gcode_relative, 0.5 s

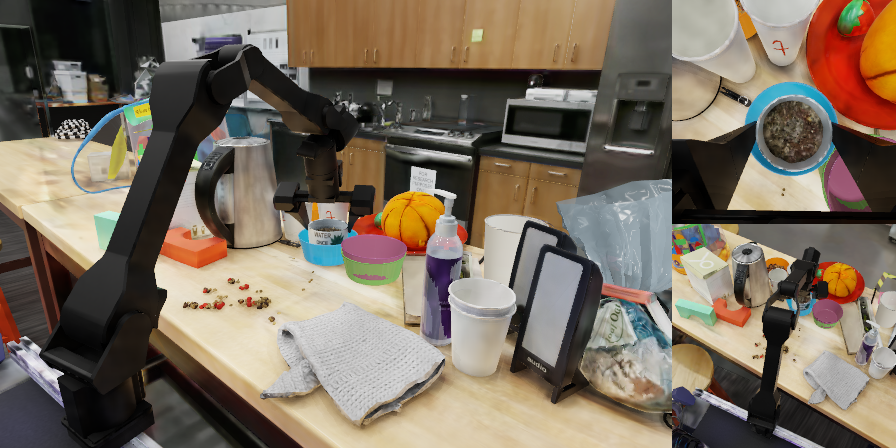R 500 77 67, 36 17 -92, 42 -91 0, 78. Camera -166 -405 357, 78 54 -33, 57 -82 0

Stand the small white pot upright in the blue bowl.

G91 G1 X0.4 Y0.8 Z-6.8 A0.1 B-0.2 C0.0 S86.0
